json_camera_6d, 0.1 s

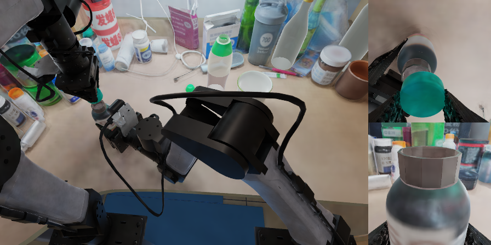R -212 -9 597, -83 -44 34, 55 -71 44, 56. L -217 -72 516, 4 51 86, -11 -85 51, 38. Camera 557, -4 -55 -84
{"right": {"position": [-0.212, -0.009, 0.597], "rotation": [-0.045, -0.553, -0.832, 0.549, -0.710, 0.442], "gripper": 0.056}, "left": {"position": [-0.217, -0.072, 0.516], "rotation": [-0.993, 0.112, -0.021, -0.107, -0.853, 0.511], "gripper": 0.038}}

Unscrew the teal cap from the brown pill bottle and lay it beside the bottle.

{"right": {"position": [-0.212, -0.009, 0.597], "rotation": [-0.046, -0.553, -0.832, 0.550, -0.709, 0.441], "gripper": 0.015}, "left": {"position": [-0.218, -0.066, 0.512], "rotation": [-0.993, 0.114, -0.035, -0.115, -0.834, 0.540], "gripper": 0.000}}
